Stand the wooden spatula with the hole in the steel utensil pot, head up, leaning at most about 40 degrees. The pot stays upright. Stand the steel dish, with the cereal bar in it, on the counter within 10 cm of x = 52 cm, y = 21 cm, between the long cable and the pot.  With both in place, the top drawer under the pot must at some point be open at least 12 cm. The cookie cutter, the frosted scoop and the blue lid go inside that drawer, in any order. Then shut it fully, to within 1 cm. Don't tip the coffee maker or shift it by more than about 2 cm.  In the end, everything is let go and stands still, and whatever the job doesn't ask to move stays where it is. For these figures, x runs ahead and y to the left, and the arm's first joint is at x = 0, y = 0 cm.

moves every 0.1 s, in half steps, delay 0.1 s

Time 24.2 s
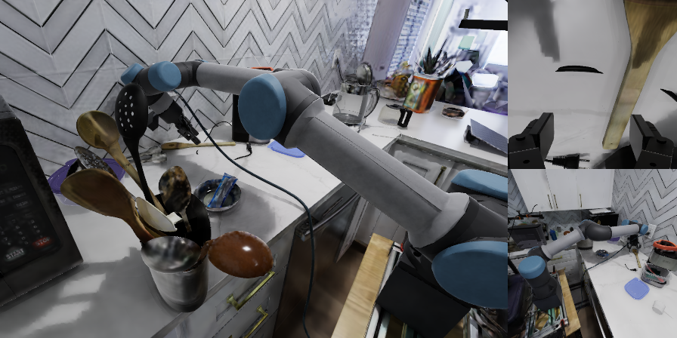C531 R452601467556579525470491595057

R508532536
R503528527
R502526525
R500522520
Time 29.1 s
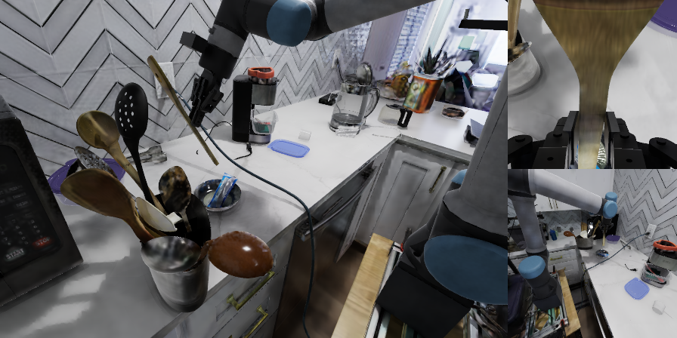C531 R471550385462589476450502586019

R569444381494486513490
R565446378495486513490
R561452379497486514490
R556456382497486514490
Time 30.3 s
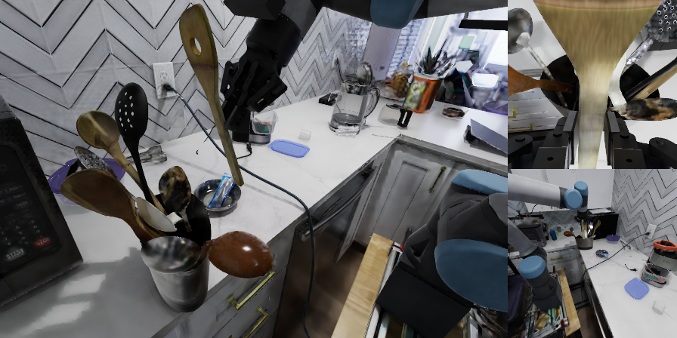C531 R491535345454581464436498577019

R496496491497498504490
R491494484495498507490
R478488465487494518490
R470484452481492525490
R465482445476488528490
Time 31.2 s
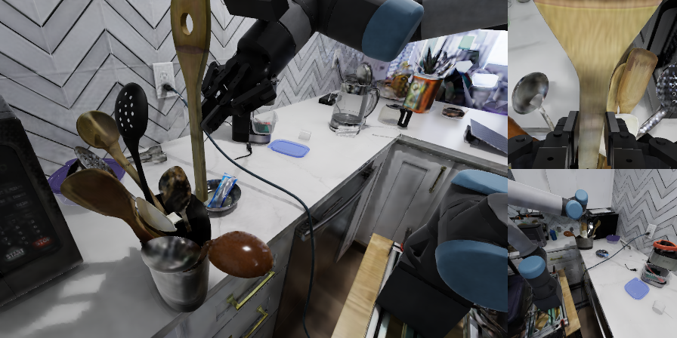C531 R483533333441561447431496572019

R496550497
R500554500
R498556500
R500566500
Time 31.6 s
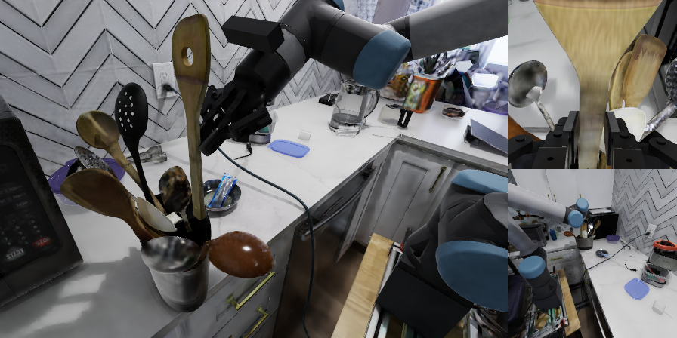C531 R483542332441560446430496571019

R500576500
R500582500
R498580502
R500574502
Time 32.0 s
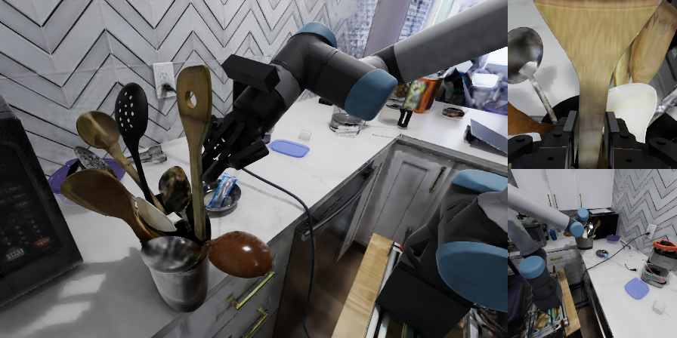C531 R482555332441560446430496571019

R500568500
R500556500
R500548502
R500536502
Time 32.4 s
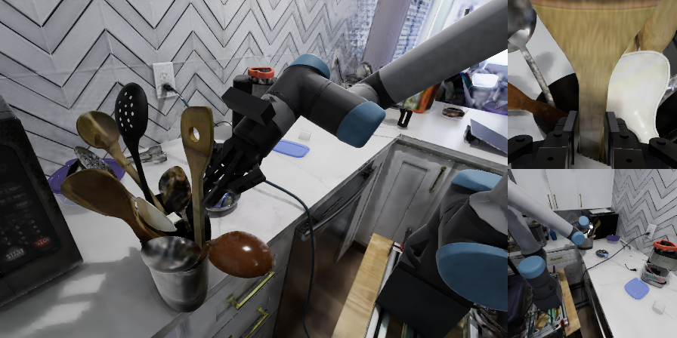C531 R482565332441560446430496571019

R500532500
R500520502500500500524
R500512500500500500524
R500504502500500500524
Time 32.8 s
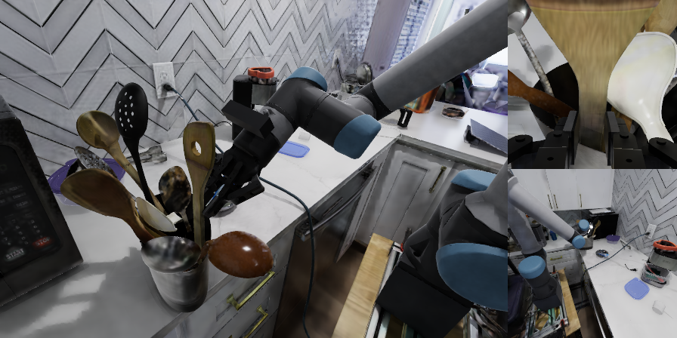C531 R482569332441560446430496571026

R500504500500500500516
R502502502500500500505
R500502502
hold
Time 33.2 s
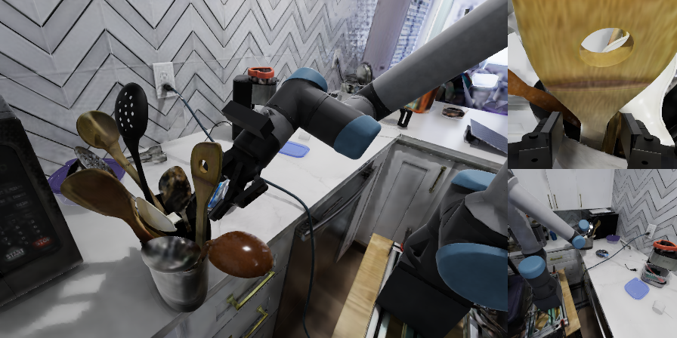C531 R483569332441560446430496571043

hold
hold
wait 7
R507494507
R516490513
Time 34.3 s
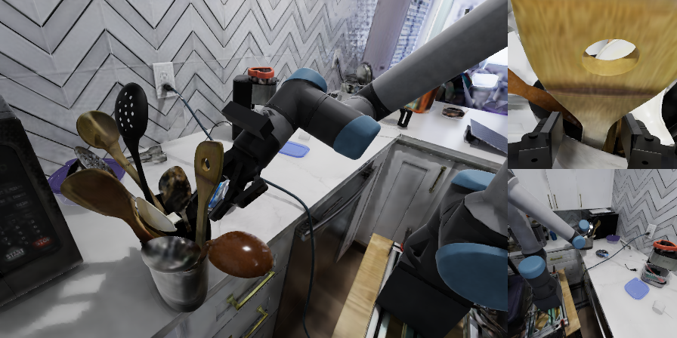C531 R483569333441560446430496571043

R535478531
R549470542
R554468549498506498500
R550474546496510497500
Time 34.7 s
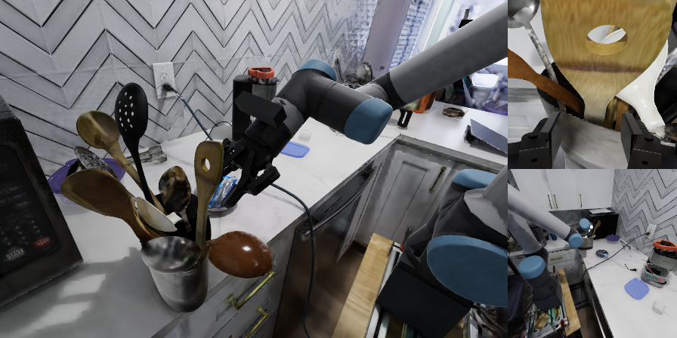C531 R490565339441560446430496572043

R535494531493524493500
R523510518492536488500
R510532502487554481500
R507542497485562481500
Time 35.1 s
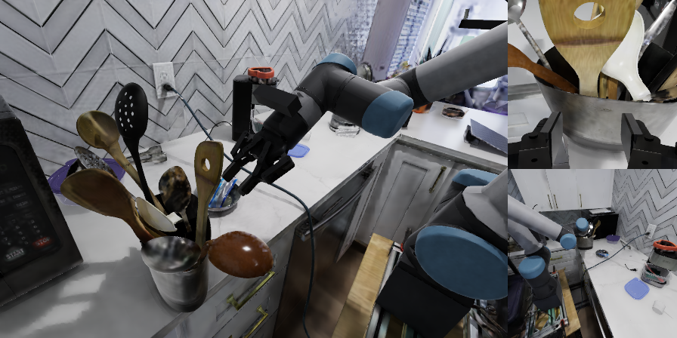C531 R494565344435562456447504585043

R505550493482570478500
R507554493480574478500
R512556492476576477500
R516558491476576477500
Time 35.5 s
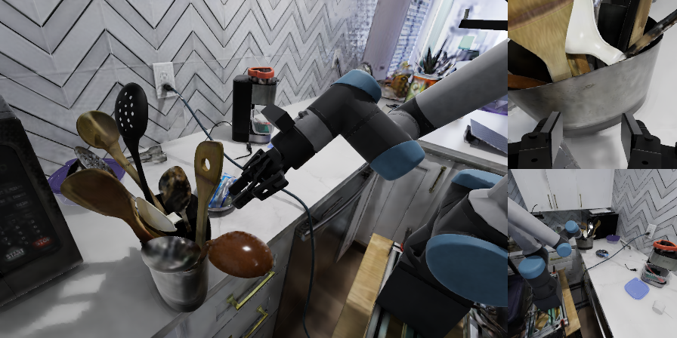C531 R495574344429567481492519598043

R520558490473576479500
R523558488473576479500
R525560486473576483500
R527564485472574485500
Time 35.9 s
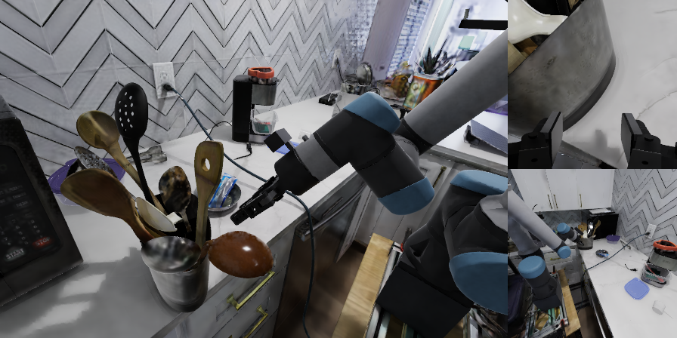C531 R498584342434575503541533585043

R529568485471576491500
R532570481471576493500
R534574480470578497500
R535574478472576499500
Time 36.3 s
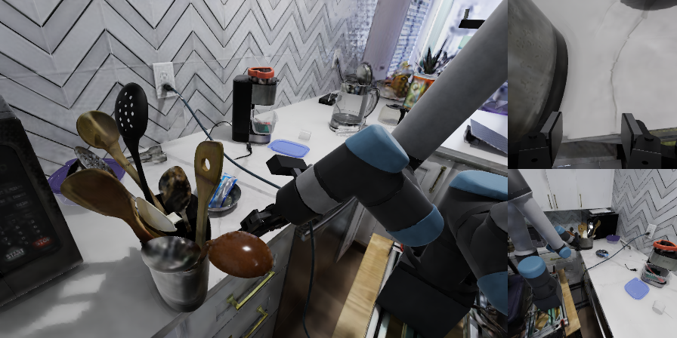C531 R504596339443580519576542549043

R535576478473578501500
R537576476475578504500
R537580478476578508500
R539580479477576512500
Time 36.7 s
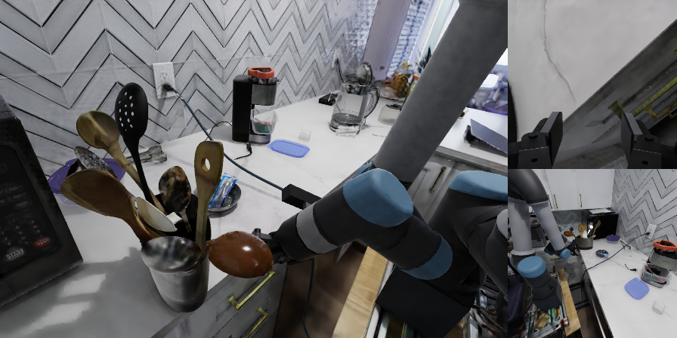C531 R510610336454583532587549500043

R538580481481574517500
R540578483484574519500
R533566486488564518500
R528556489491554515500
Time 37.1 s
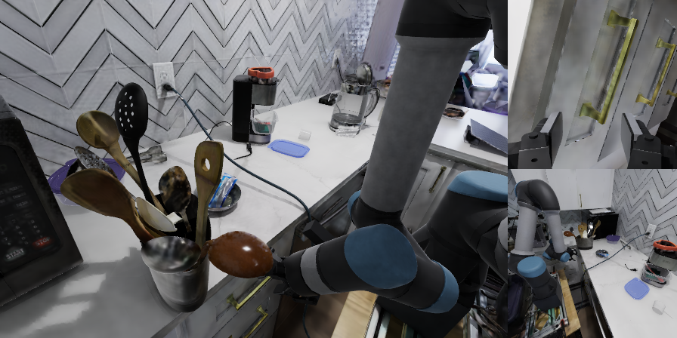C531 R517624333462582542571555456043

R520536493496534511500
R515526495497522508500
R507512497499508504500
R502506498
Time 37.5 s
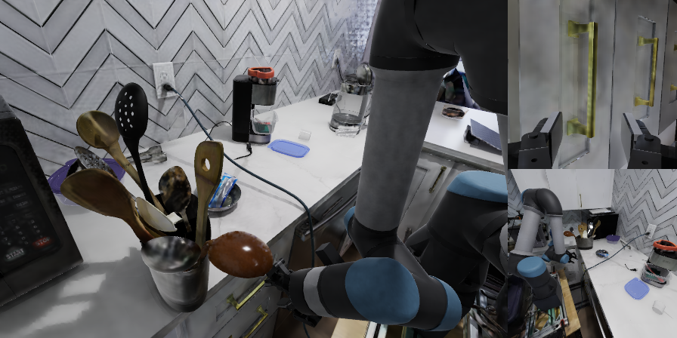C531 R519629332465581546559558444043

hold
hold
hold
R498508502
R493514503
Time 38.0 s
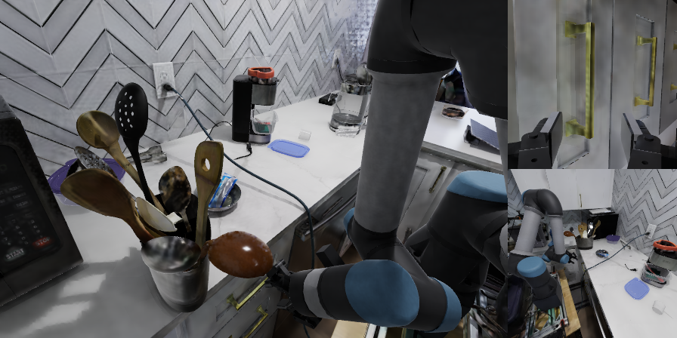C531 R519629332465581547559558444043

R484532507
R477544512498500500500
R466564518496498499500
R461572521
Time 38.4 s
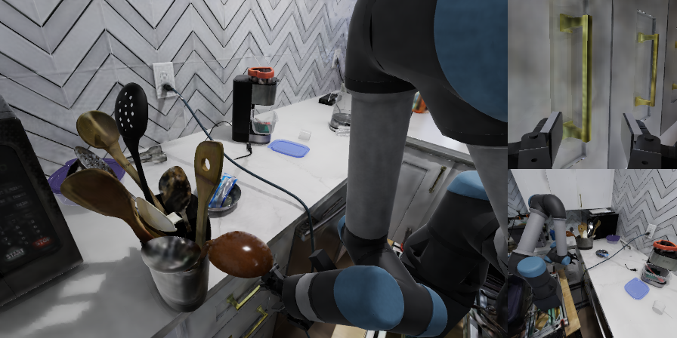C531 R515636334464581546559558444043

R463572526494498497500
R468564529493500495500
R477550526491500492500
R482542521491500492500
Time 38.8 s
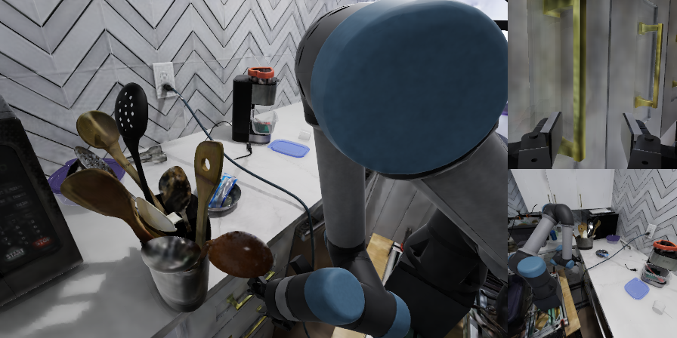C531 R509648338466584542561554442043

R489530514493500493500
R494526513493500493500
R499516508
R501510504
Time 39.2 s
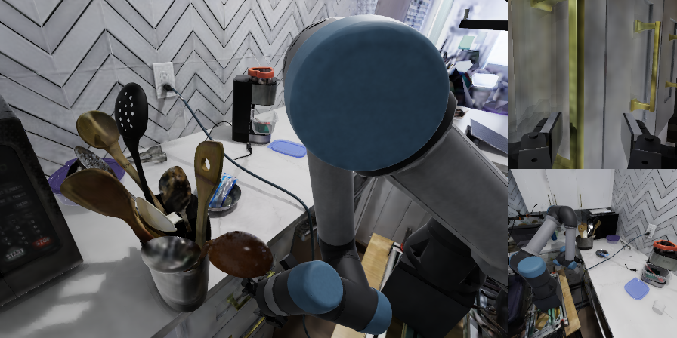C531 R507653340469587538563549440043

R504506499
R507506497
R512506488
R519504483
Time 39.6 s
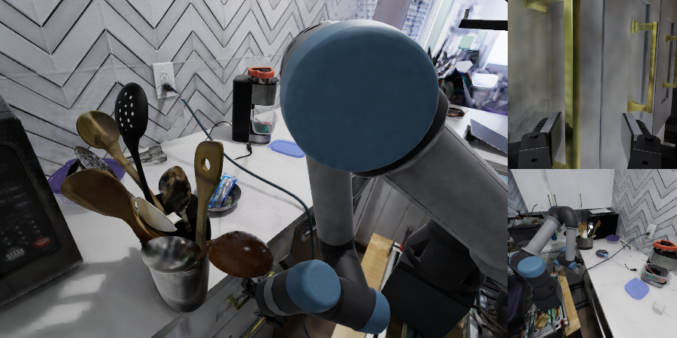C531 R508653340469587538563549440043

R534502470496500497500
R546502462495500495500
R554502451495500495500
R556502449495500495500
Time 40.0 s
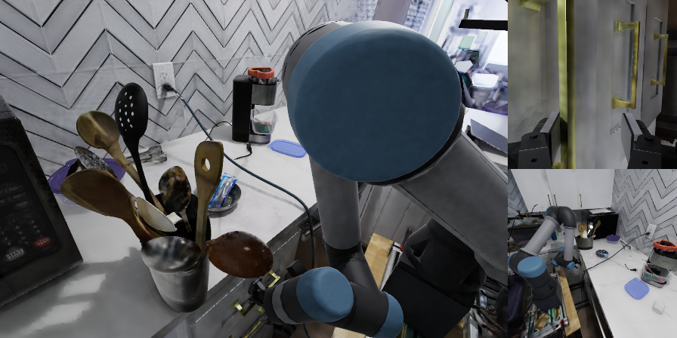C531 R514653334471588537564547439043

R556500449495498495500
R556500451494498497500
R556500451494498497500
R556500449494500497500
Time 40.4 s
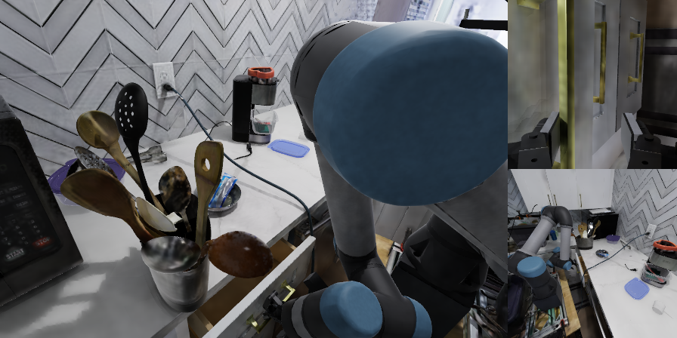C531 R522653326472590534565544438043

R556500449495500495500
R556500449494498497500
R556500451494498497500
R556500451
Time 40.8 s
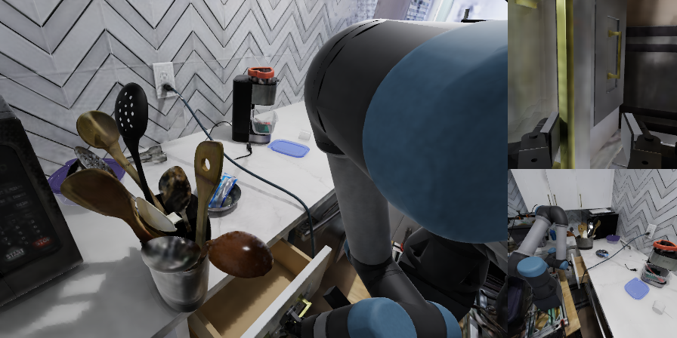C531 R532653316473591531566541437043

R553500453497500495500
R551498455
R538498468497500495500
R526498478
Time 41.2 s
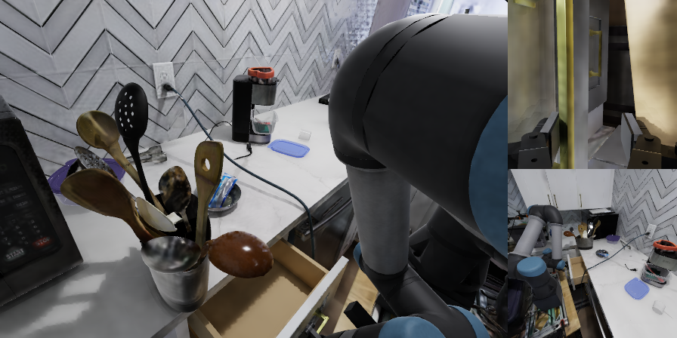C531 R541653308475592529567539436043

R512498490
R507498495
R504498499
hold
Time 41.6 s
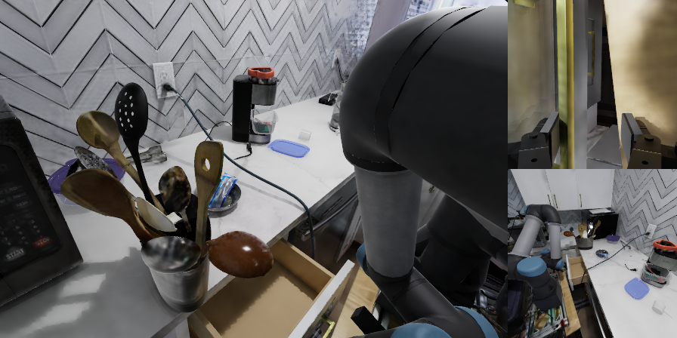C531 R542653307475593529567538436043

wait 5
R503490496
R505480493
R513460486
R518448481
R527426473502496502500
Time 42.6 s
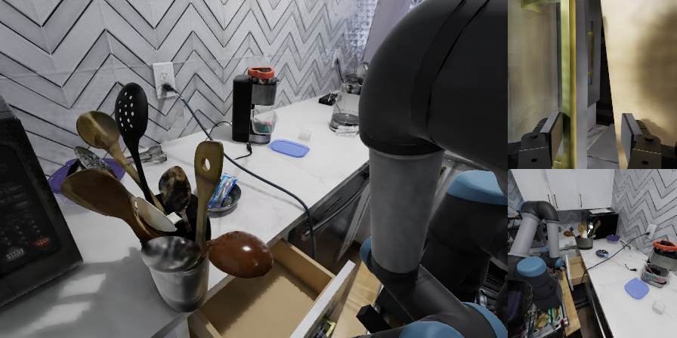C531 R545647305476593529567537436043

R534414468502494502500
R527408487504492501500
R513412508503492496500
R487418548504488491500
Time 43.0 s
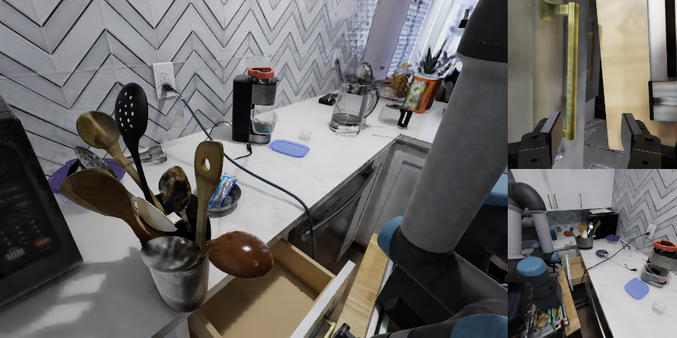C531 R550632302475592529570538440043

R472422574503488486500
R456426604501486484500
R452426615501486484500
R452430625501484484500
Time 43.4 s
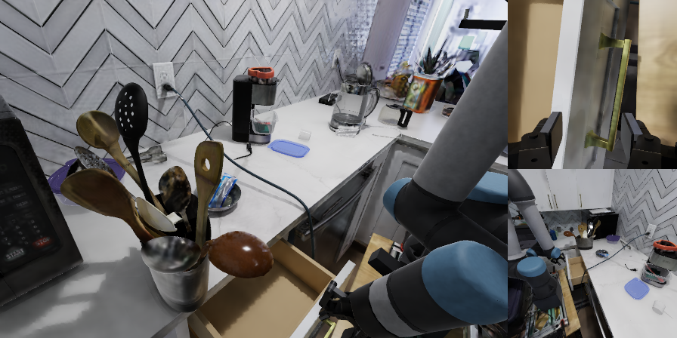C531 R544618318481594528579531447043

R458434628501482486500
R465442636500480490500
R468446641499478492500
R475456644499476496500
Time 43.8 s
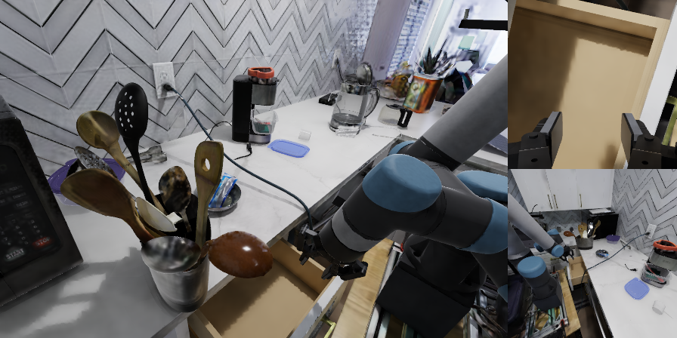C531 R538607342486595526587525457043

R482460643498476498500
R487466646496474499500
R489466646496474499500
R490470651496472501500
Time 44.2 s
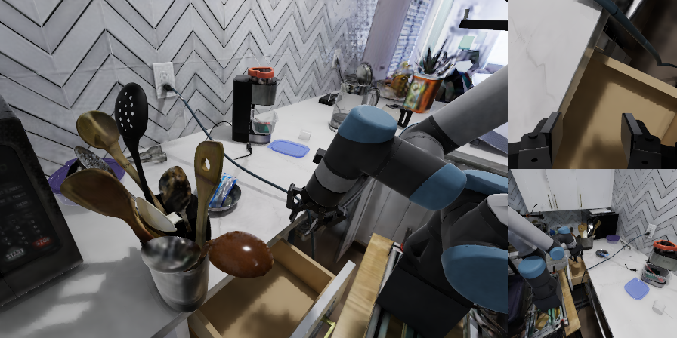C531 R535601368483596521593522472043

R494470652497474504500
R498474654497472506500
R502474653495472505500
R506480654495470507500
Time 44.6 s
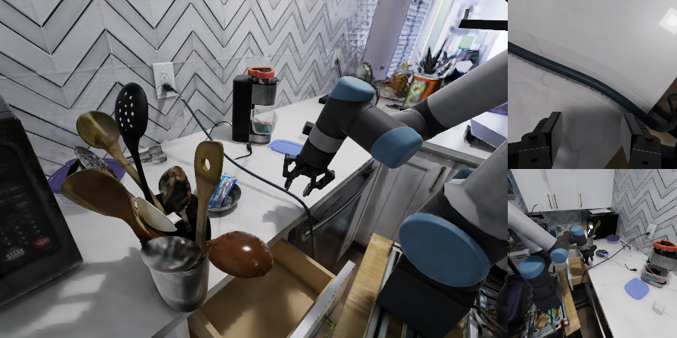C531 R535597394477596515596524488043

R510482652495470507500
R514486653494470509500
R517486652492468511500
R522490655492468513500
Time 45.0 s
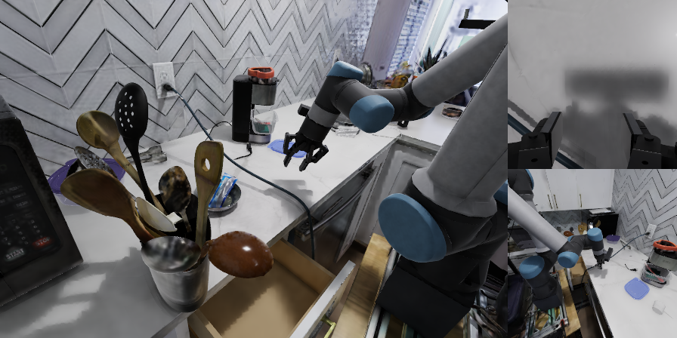C531 R537594421470595505595530506043

R525492653492466513500
R527494651492468513500
R527494649492468513500
R526494645492470513500
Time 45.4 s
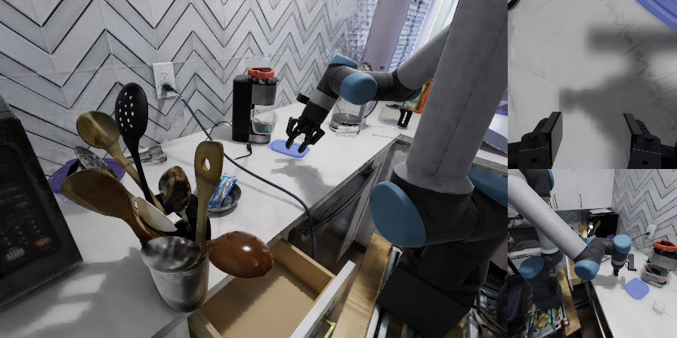C531 R541592447462592492589538524043

R525496641492470513500
R521498618494474511500
R519500597494478509500
R515500564497486506500
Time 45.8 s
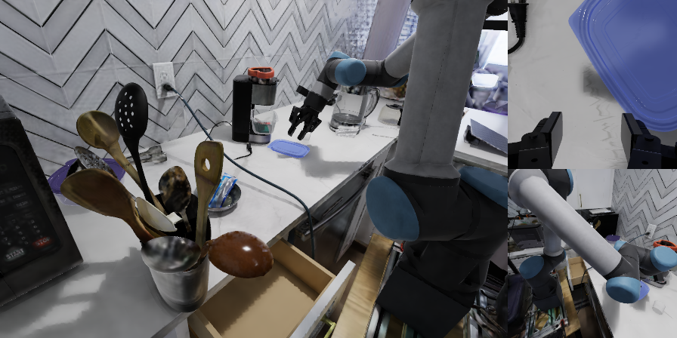C531 R544591469458589481581546537043

R512500547497492504500
R506502521
R504502513
R503504505
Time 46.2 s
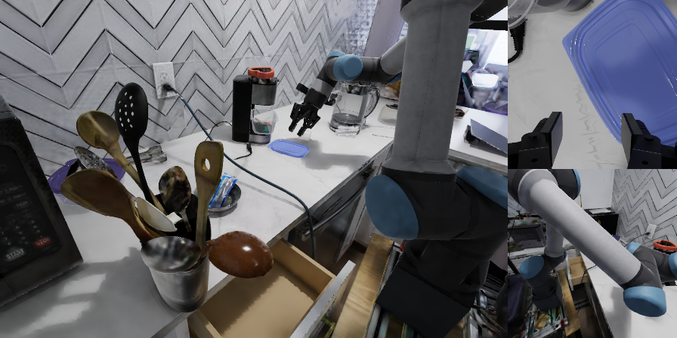C531 R545591474458588479579547539043

R503502505
R503502507
R503502505
R503502505
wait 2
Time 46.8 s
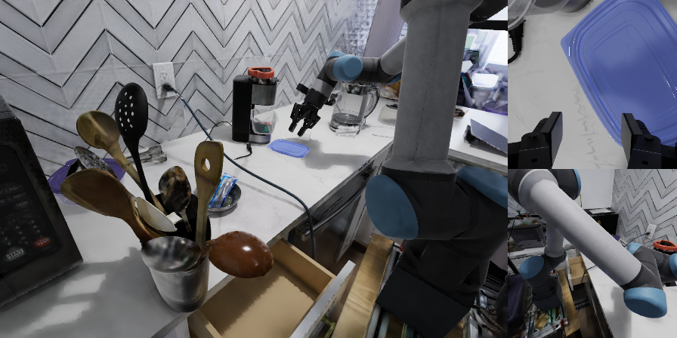C531 R545591474458588479579547539043

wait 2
R500502502502506500500
R499504504502514500500
R497508508501532504500
R494508511501546506500
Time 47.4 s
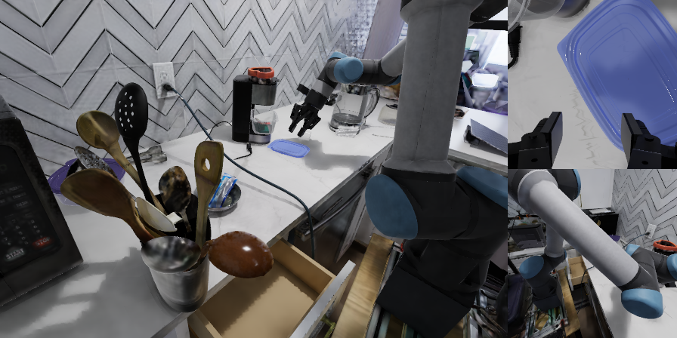C531 R545593475455588483582548533043

R492510513502562509500
R491510515504572509500
R491510515504578509500
R491512515504578511500
